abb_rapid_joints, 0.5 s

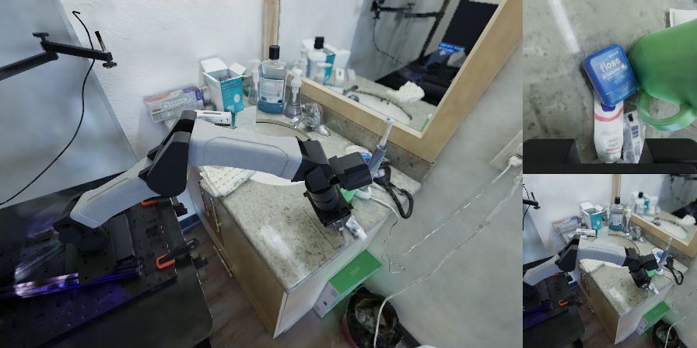R joints -26 149 135 -51 -14 -99, 548 -272 20, 47 4 -88, 86 -25 45, 18. Camera 205 -445 518, 37 61 -70, 86 -51 1
MoveAbsJ [-26.3,149.5,135.2,-50.7,-14.0,-99.4], vmax, fine, tool0;
g_MoveTo 18.0;

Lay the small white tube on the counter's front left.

MoveAbsJ [-26.6,149.8,134.5,-49.1,-14.7,-99.9], vmax, fine, tool0;
g_MoveTo 16.1;
